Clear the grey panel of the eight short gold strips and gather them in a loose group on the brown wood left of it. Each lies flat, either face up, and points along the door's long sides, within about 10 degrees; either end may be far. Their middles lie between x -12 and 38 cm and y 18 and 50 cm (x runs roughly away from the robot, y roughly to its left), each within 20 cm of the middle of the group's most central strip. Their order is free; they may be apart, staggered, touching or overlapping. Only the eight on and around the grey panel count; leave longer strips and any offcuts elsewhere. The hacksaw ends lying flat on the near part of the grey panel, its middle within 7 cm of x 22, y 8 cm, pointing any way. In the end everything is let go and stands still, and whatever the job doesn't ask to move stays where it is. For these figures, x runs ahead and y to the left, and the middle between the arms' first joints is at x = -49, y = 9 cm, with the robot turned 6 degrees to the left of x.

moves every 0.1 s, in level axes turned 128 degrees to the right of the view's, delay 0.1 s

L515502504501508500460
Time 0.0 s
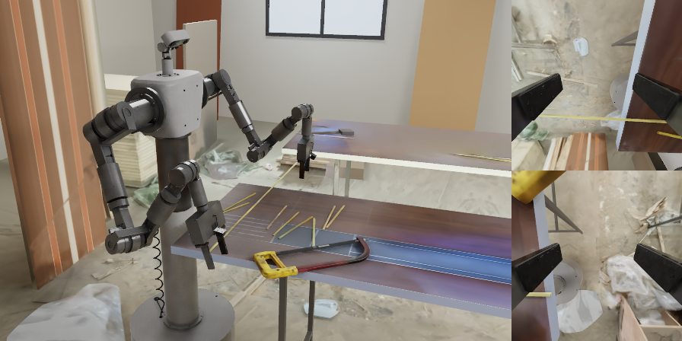C580 R615787310493596527595499530094e649771251 L401785258499600498595502532094e415758205

L532504507501517500460
L548504512502525500460
L558503515502530500466
L568502517503534499479
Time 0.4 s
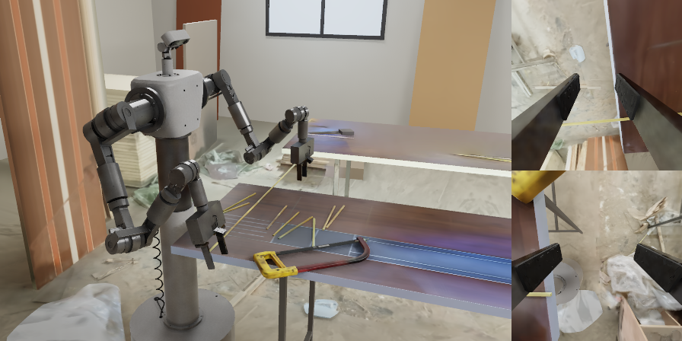C580 R615787310493596527595499530094e648771251 L419786264497600502600503500033e420758207

L575501519503538498492
L579500520503540498500
L580500520503541498500
L578500520502540497500
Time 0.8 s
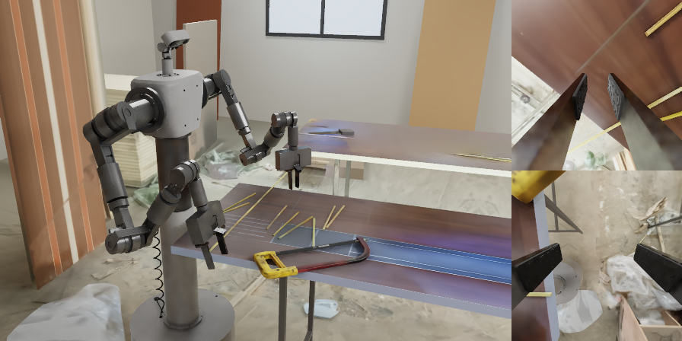C580 R615787310493596527595499530094e648771251 L451786273503600507584502445026e428756214

L577500520502539497500e514481525
L570502518502535497500e511480525
L563505515501532497500
L550513512500526498500
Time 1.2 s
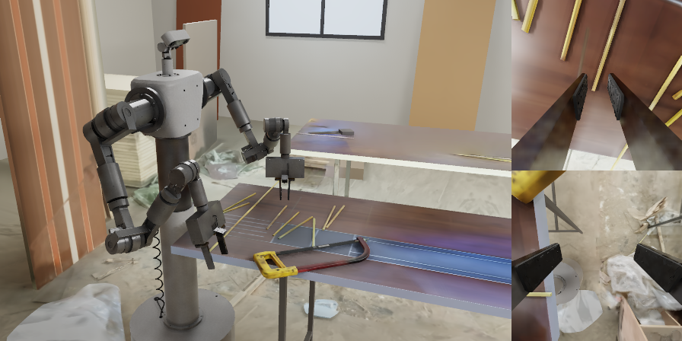C580 R615787310493596527595499530094e648771251 L481788282511599506545501410026e435750222

L541519509500520498500
L521518504500511499500
L505515499499503500500
L500509497
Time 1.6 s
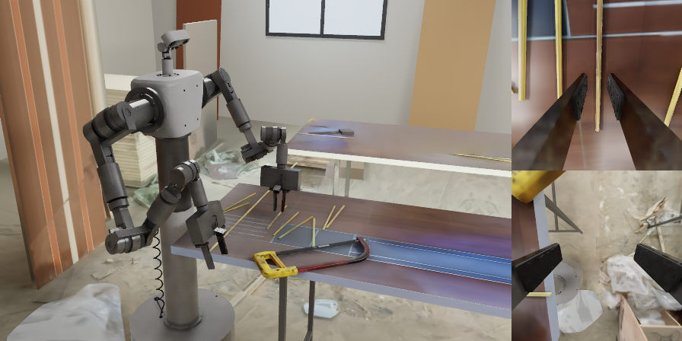C580 R615787310493596527595499530094e648771251 L493794285514599505528501404026e440747226

L500503497
L500500498
L500500498
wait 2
L500501500
L500502500
L500503500
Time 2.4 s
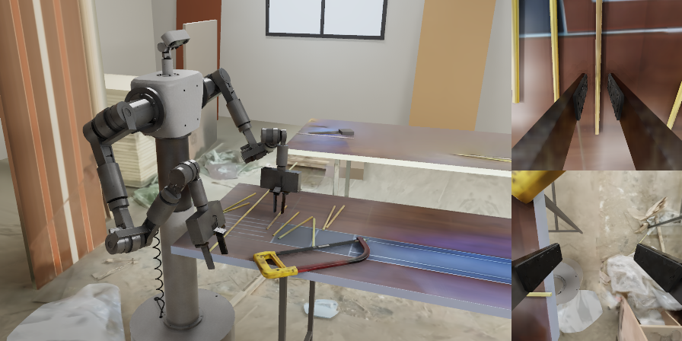C580 R615787310493596527595499530094e648771251 L493795285514599504528500404026e440748225

L500503500
L500503500
L500502500
L500502499
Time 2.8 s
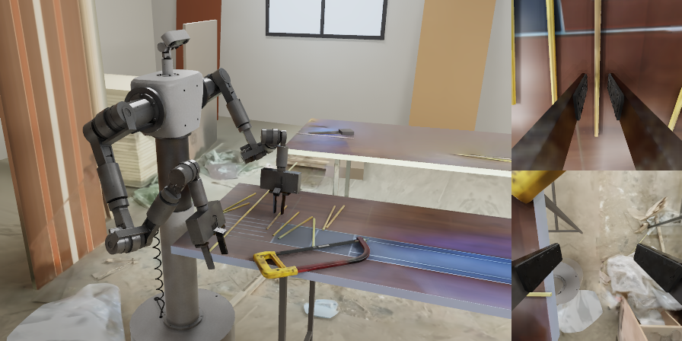C580 R615787310493596527595499530094e648771251 L493796284514599504528500404026e440748225

L500503500
L500503500
L500503500
L500503500
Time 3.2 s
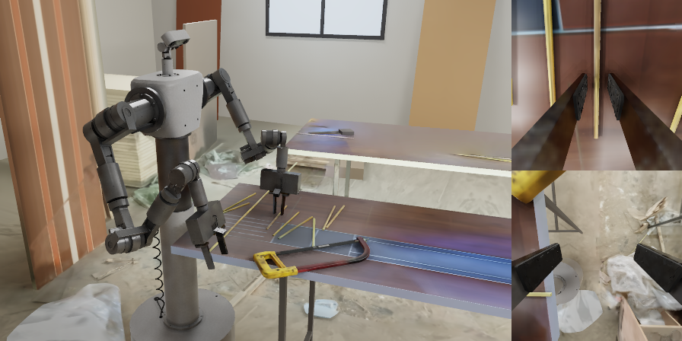C580 R615787310493596527595499530094e648771251 L493797284514599504528500404026e440749224

L500502500
L500502500
L500503500
L500503500
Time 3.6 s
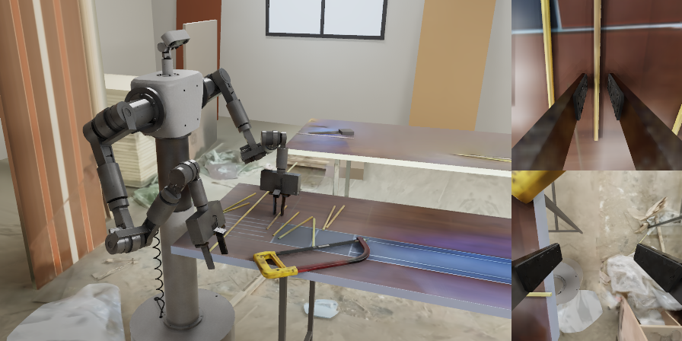C580 R615787310493596527595499530094e648771251 L493798284514599504528500404026e439749224

L500503500
L500502500
L500500500
hold
L500500500
L500499499
L499498499
hold
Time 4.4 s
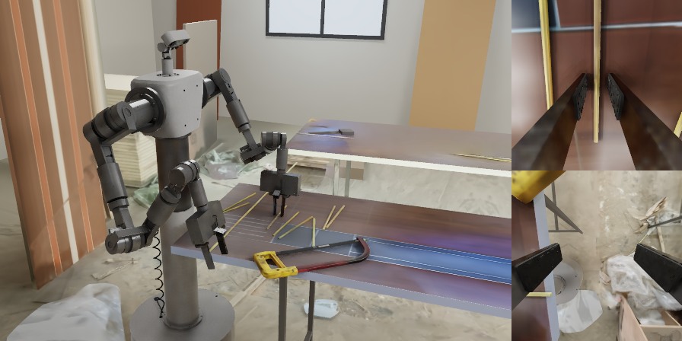C580 R615787310493596527595499530094e648771251 L493798284514599504527500404026e439749224

hold
hold
hold
L500500500500500500474
L500500500500500500474
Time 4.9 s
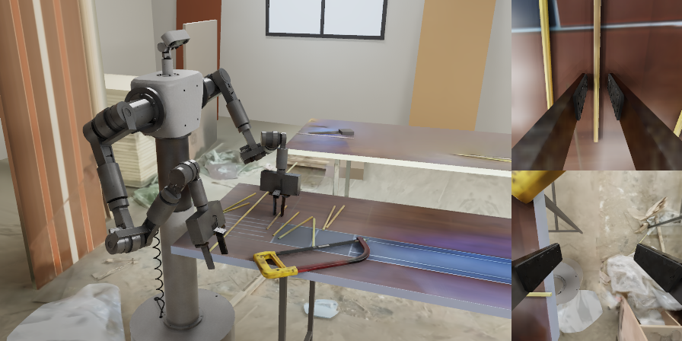C580 R615787310493596527595499530094e648771251 L493798284514599504527500404008e439749224

L500500500500500500492
L500500500500500500495
L500500500500500500495
L500500500500500500495
L500492500
L500485500
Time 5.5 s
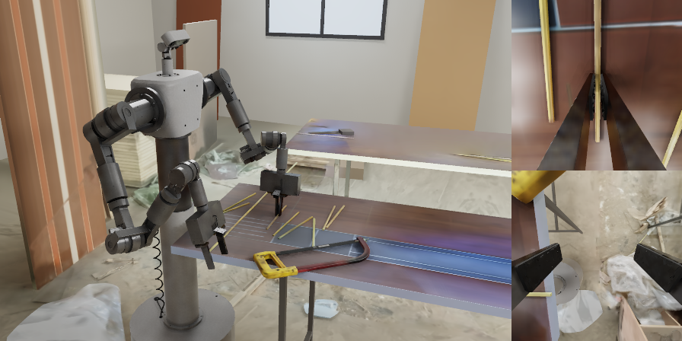C580 R615787310493596527595499530094e648771251 L493798284514599504527500404006e439749224

L489480499500492500495
L479478497500484500495
L468484494500477500495
L460489493500471500495
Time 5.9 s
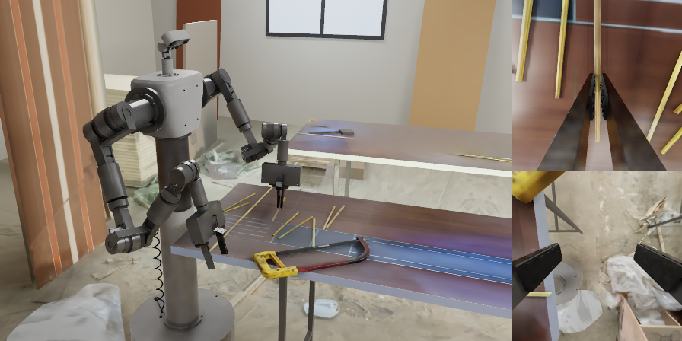C580 R615787310493596527595499530094e648771251 L485788283513599507547500412006e436750223

L452496491500466500495e477512483
L449500491500464500495e477513480
L445501490500462501495
L444501489500460500495
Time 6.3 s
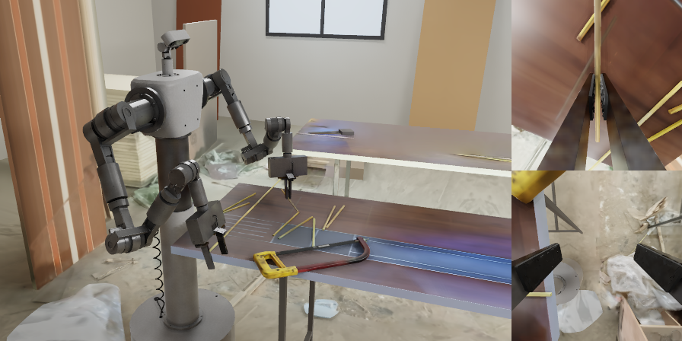C580 R615787310493596527595499530094e648771251 L463787279507599512586500449006e429755216

L445501489500461500495
L446501490500462500495
L452506491500466500495
L456511491500469500495
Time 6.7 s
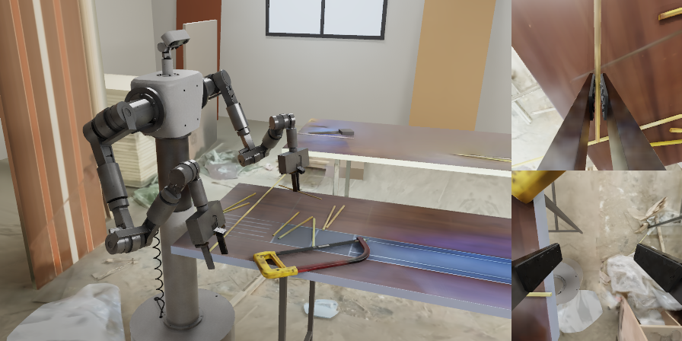C580 R615787310493596527595499530094e648771251 L441788275501599515600499503006e427760208

L465517493500475500495
L471520494500480500495
L485519497499489500495
L496516499
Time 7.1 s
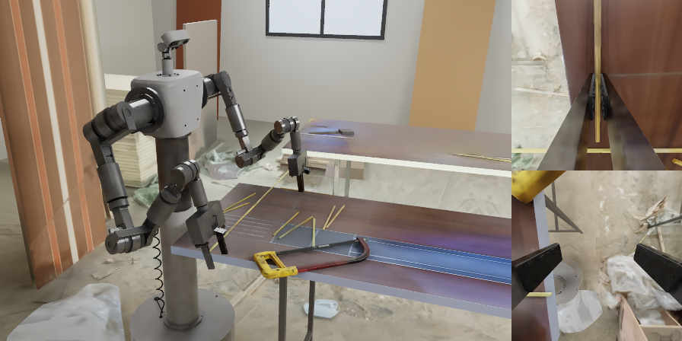C580 R615787310493596527595499530094e648771251 L428796273496599514595499532006e426764202

L500508500
L500502499
hold
hold
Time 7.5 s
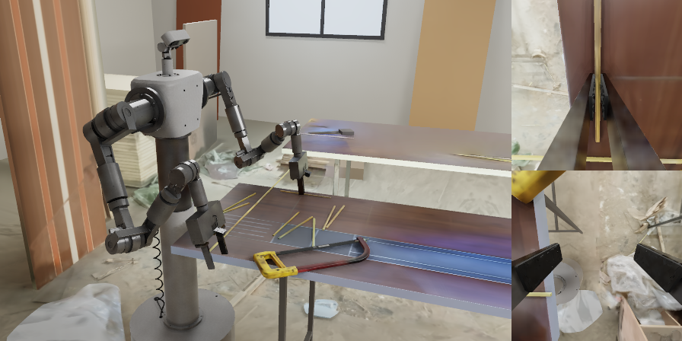C580 R615787310493596527595499530094e648771251 L429798273496599513595499532006e426765201

L500493500500500500519
L500486500500500500519
L513480507501492500509
L526478512500483501500
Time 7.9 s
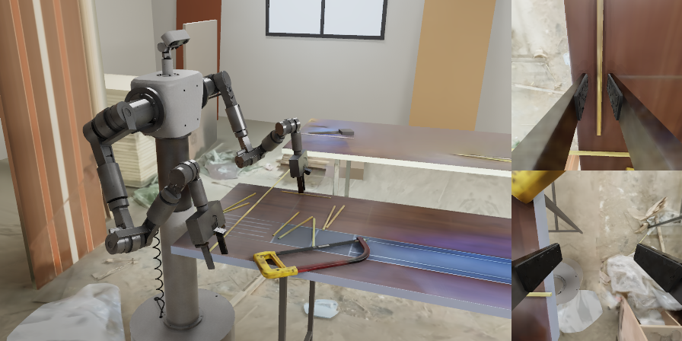C580 R615787310493596527595499530094e648771251 L430793273495599513593500537024e430763205

L542483519500475500500
L551489523501469500500
L559494525500465500500
L562497527500462500500e552476525
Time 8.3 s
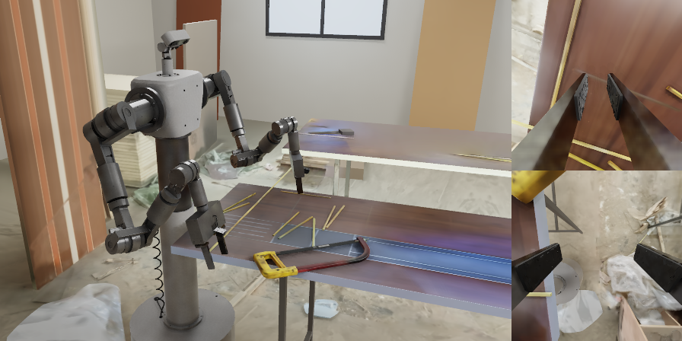C580 R615787310493596527595499530094e648771251 L446789280490599510572500570024e446758214

L565498529501461500500e535471527
L564498529500462500500
L559501526500465500500
L554503525501468500500
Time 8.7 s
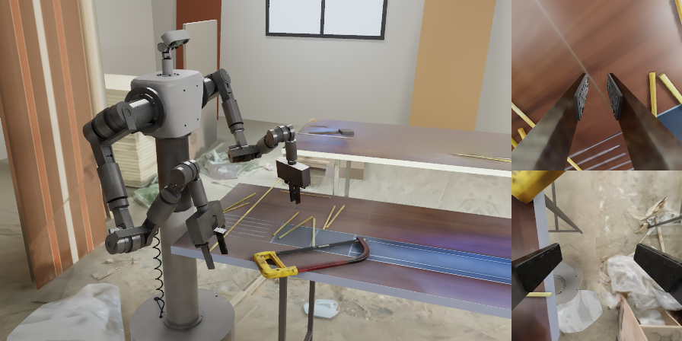C580 R615787310493596527595499530094e648771251 L473789292486599503520500598024e460746226

L542511519500474500500e491457532
L532517516500480500500e495459527
L516516509500490500500
L504513503
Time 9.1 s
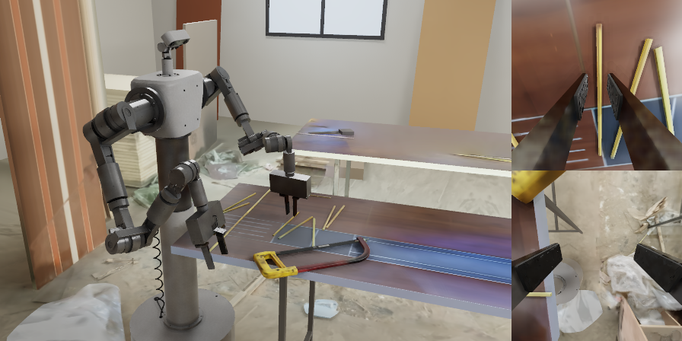C580 R615787310493596527595499530094e648771251 L491794300487599499485499599024e459730238

L500508500
L500502499
hold
hold
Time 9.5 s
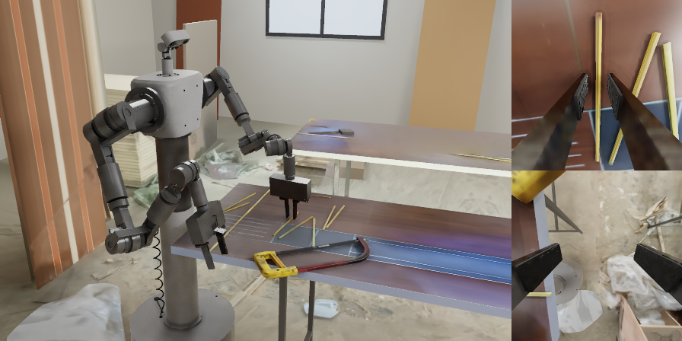C580 R615787310493596527595499530094e648771251 L491796300487599498483499599024e459729238

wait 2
L500501500
L500502501
L500503500
L500503500
L500502501
L500502501e496496503
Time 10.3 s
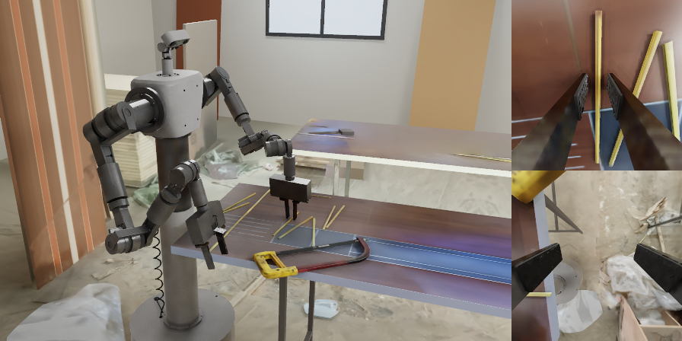C580 R615787310493596527595499530094e648771251 L491797300487599498483499599024e459729238

L500503500e496497502
L500502500
L500502500
L500502501
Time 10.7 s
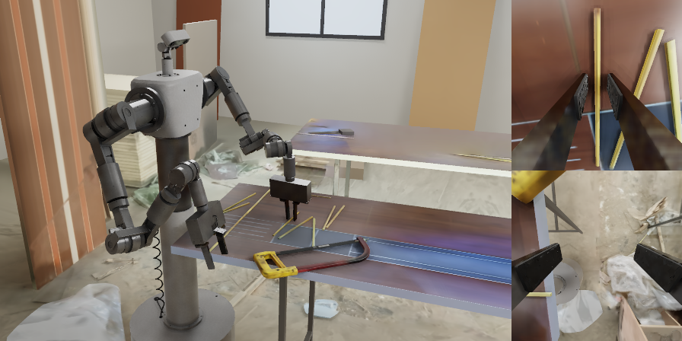C580 R615787310493596527595499530094e648771251 L491798300487599499484499599024e458729238

L500503501
L500500500
L500500500
L500500500
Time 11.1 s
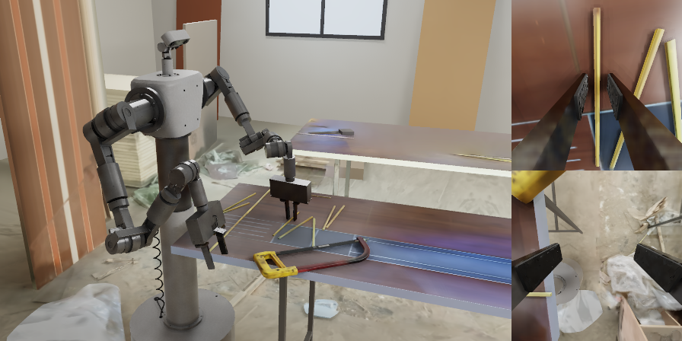C580 R615787310493596527595499530094e648771251 L491798300487599499484499599024e458729238

L500499499
L500499499
hold
hold
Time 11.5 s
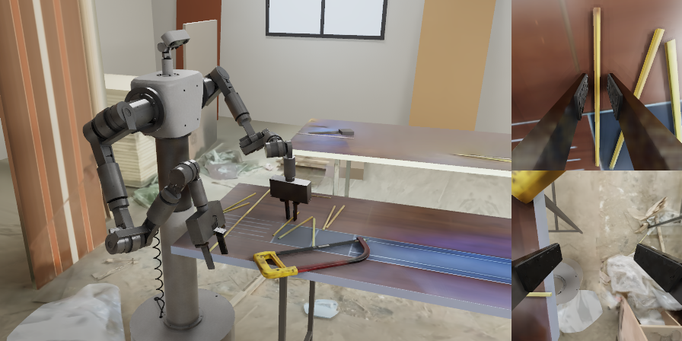C580 R615787310493596527595499530094e648771251 L491798300487599499484499599024e458729238

hold
L500500500500500500476
L500500500500500500476
L500500500500500500493
L500499500500500500495
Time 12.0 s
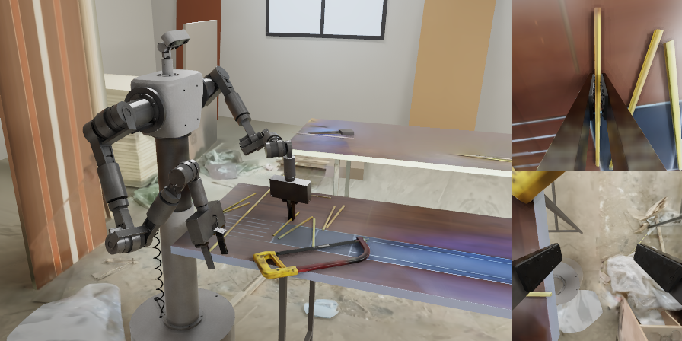C580 R615787310493596527595499530094e648771251 L491798300487599499484499599006e458729238

L500500500500500500495
L500500500500500500495
L500492500
L500485500
L487480498500509500495
L475478496500517500495
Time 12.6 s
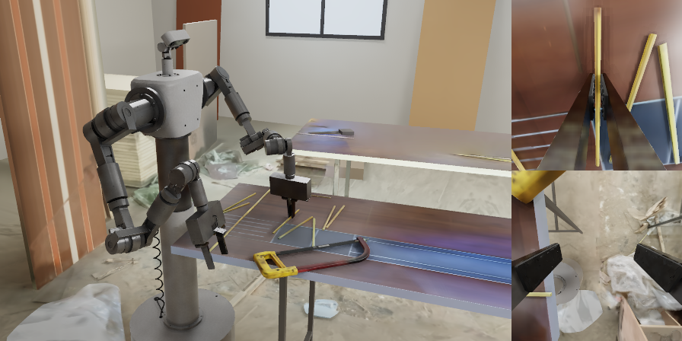C580 R615787310493596527595499530094e648771251 L490793300487599500490499599006e453729238

L460484494500525501495
L452489493500531501495
L443496491500535500495
L439500490500538500495e439517479
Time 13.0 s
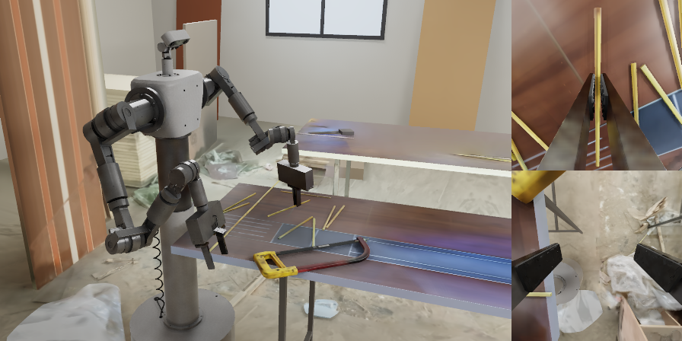C580 R615787310493596527595499530094e648771251 L471788297488599506534499594006e434732235

L436501489500539501495e442517474
L438502488500538501495
L442506490500535500495
L446510491500533500495e451506469
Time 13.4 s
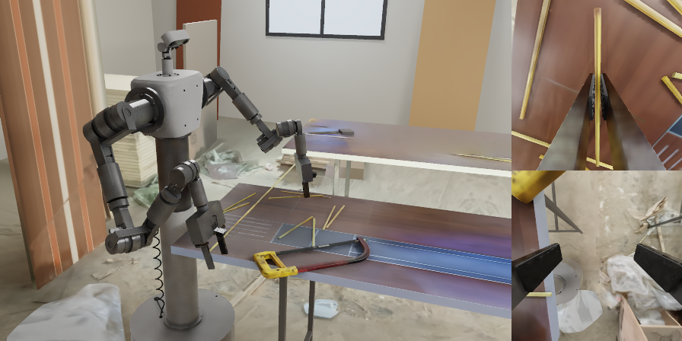C580 R615787310493596527595499530094e648771251 L446789293492599512581499559006e410736225

L457515492500527500495e467511471
L466521493500520500495
L482519496500510500495
L495516498
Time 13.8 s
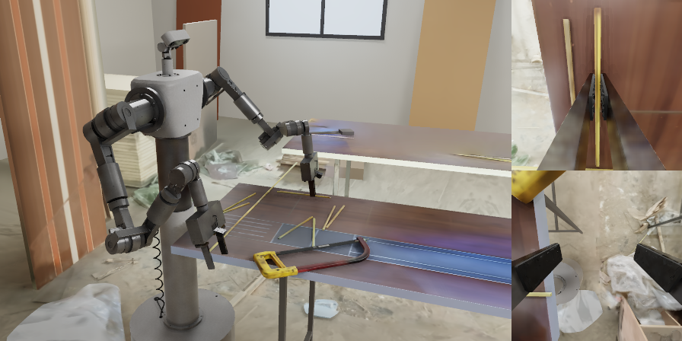C580 R615787310493596527595499530094e648771251 L430796290495599514595500532006e397738216

L501508500e507510496
L500502500e506508498
hold
hold
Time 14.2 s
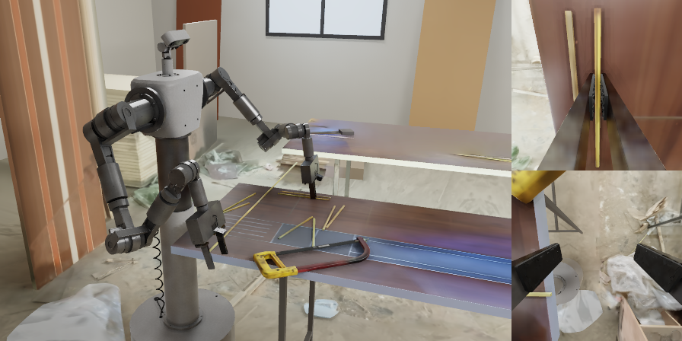C580 R615787310493596527595499530094e648771251 L431798290495599514595500532006e397740215

hold
L500493500500500500519
L500485500500500500519
L517480507499490500509
L533478513498481499500
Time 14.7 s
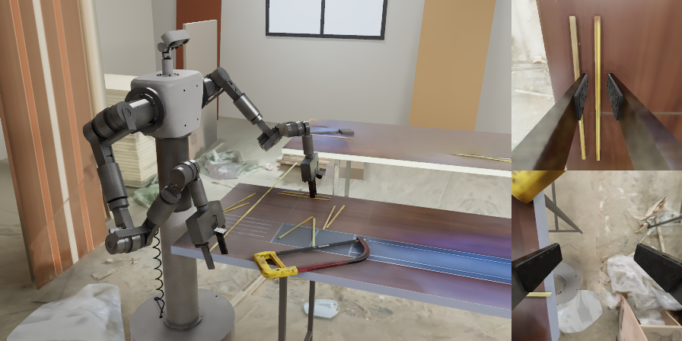C580 R615787310493596527595499530094e648771251 L432794290495599513594500535024e400739217

L553483522498472498500e564499535
L564490526497465498500e579497536
L575495528497461496500
L577497530498459496500
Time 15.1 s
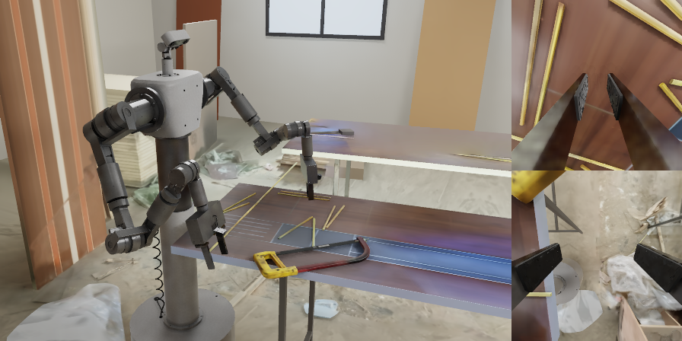C580 R615787310493596527595499530094e648771251 L457789300493600505561500579024e429735232

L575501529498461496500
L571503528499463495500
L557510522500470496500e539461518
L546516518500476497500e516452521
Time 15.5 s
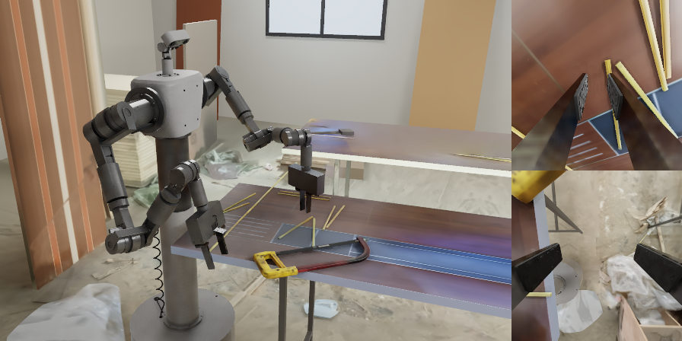C580 R615787310493596527595499530094e648771251 L488791311499600501512499599024e453724241

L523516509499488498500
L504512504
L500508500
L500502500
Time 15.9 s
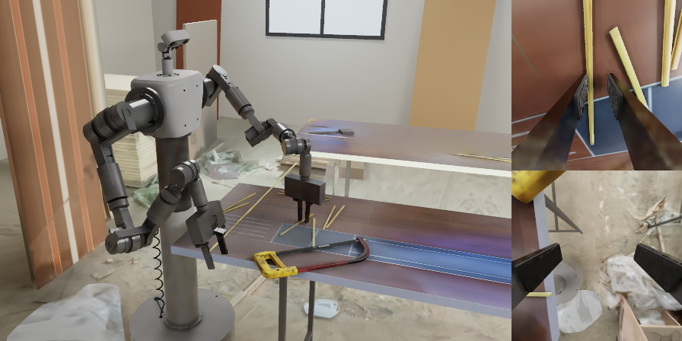C580 R615787310493596527595499530094e648771251 L491797314500600500500500600024e457715245

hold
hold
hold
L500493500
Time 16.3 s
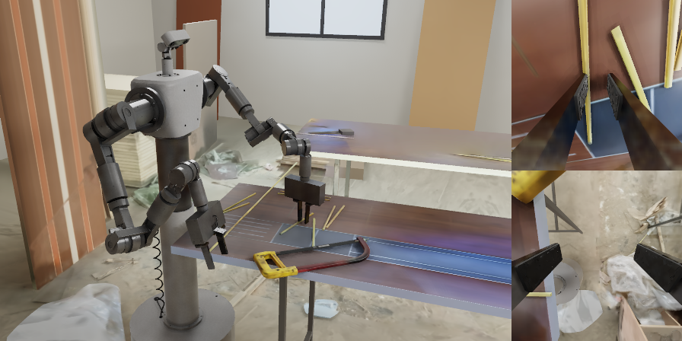C580 R615787310493596527595499530094e648771251 L491797314500600500500500600024e457715244

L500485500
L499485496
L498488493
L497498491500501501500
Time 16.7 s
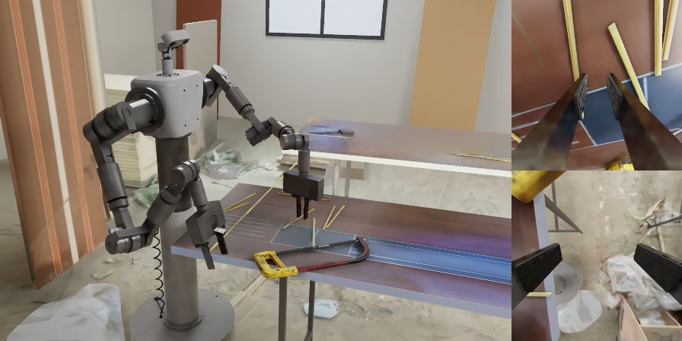C580 R615787310493596527595499530094e648771251 L492791313500600501501499600024e455716244

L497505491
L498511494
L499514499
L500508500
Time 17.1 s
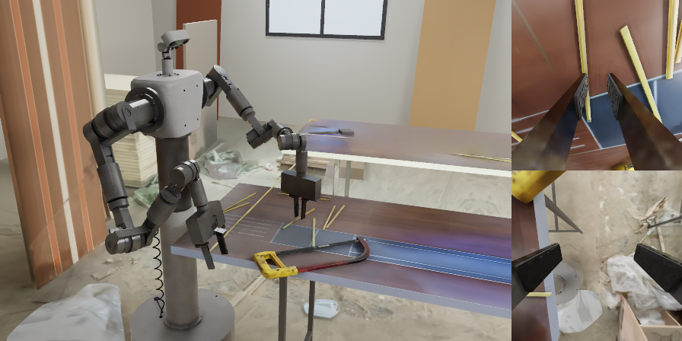C580 R615787310493596527595499530094e648771251 L491795310500600500501500600024e453719243

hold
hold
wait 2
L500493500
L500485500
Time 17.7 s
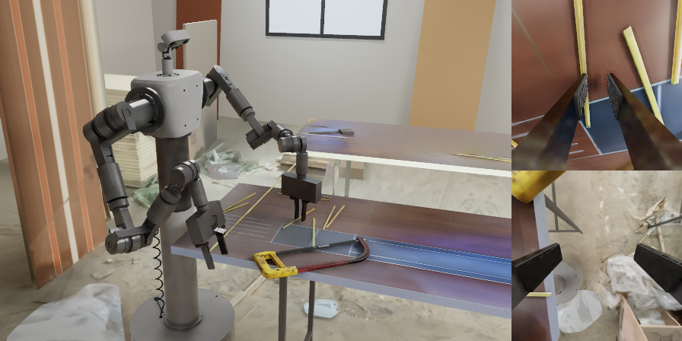C580 R615787310493596527595499530094e648771251 L491795310500600500502500600024e453720243

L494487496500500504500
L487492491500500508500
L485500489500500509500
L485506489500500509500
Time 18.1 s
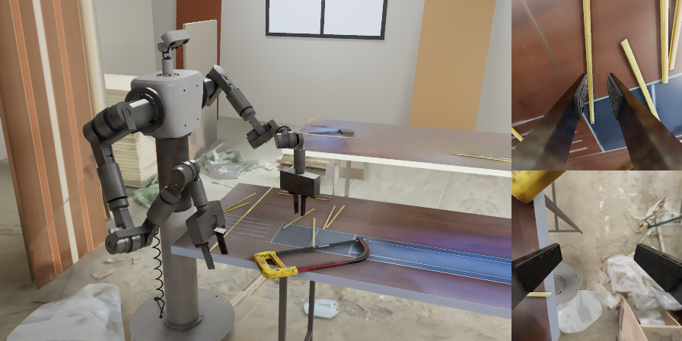C580 R615787310493596527595499530094e648771251 L488791308491600501502499600024e452720243

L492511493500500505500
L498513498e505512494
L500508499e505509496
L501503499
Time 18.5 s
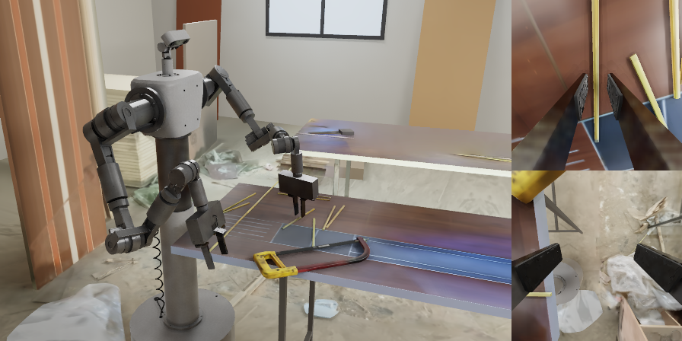C580 R615787310493596527595499530094e648771251 L484796306486599500501500600024e452723242

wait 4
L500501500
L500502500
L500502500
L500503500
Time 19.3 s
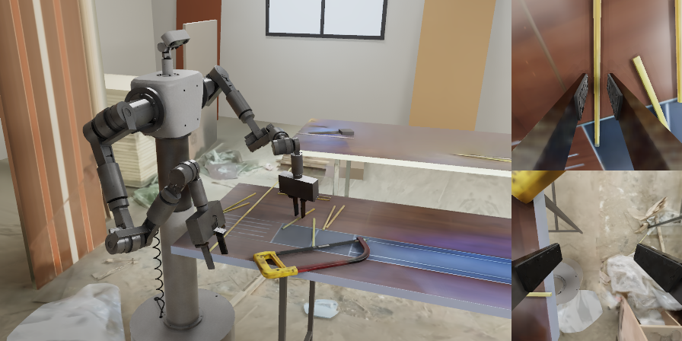C580 R615787310493596527595499530094e648771251 L484796306486599500501500600024e453724241

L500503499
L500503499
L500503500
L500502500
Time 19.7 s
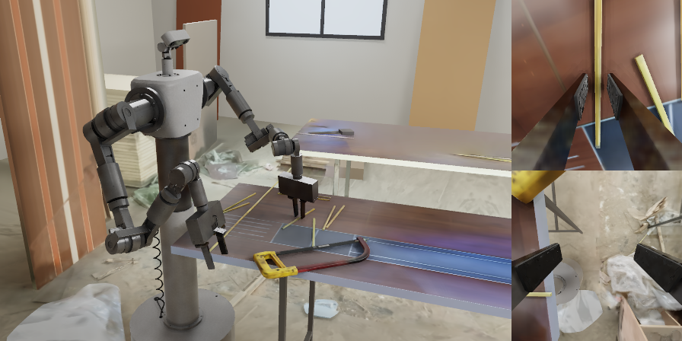C580 R615787310493596527595499530094e648771251 L484797306486599500501500600024e453725241

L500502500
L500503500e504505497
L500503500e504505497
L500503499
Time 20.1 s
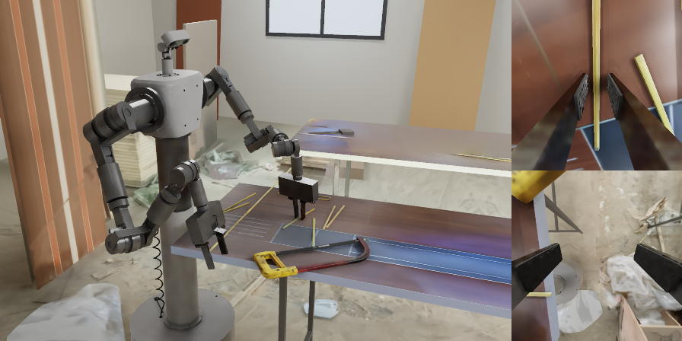C580 R615787310493596527595499530094e648771251 L484798306486599501501499600024e453725241

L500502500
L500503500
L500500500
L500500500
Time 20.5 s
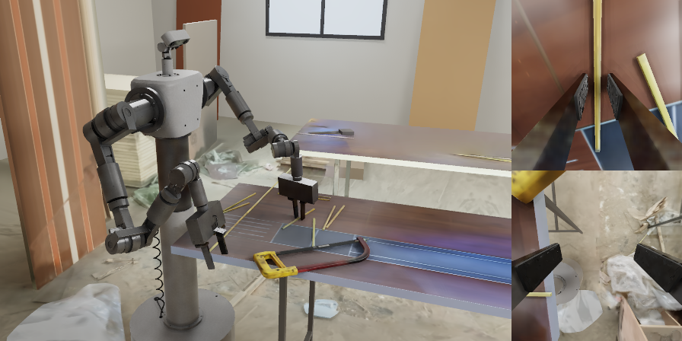C580 R615787310493596527595499530094e648771251 L484798306486599501501499600024e454726240

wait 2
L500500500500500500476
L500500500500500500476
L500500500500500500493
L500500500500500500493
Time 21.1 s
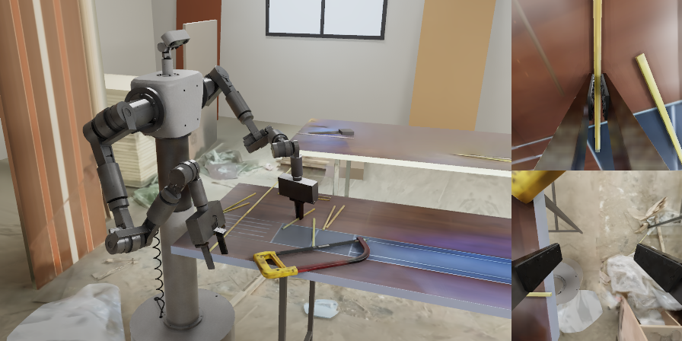C580 R615787310493596527595499530094e648771251 L484798306486599501501499600007e453726240

L500500500500500500493
L500493500
L500485500
L488480493500510500493
L477478486500519500493
L463484478500528500493
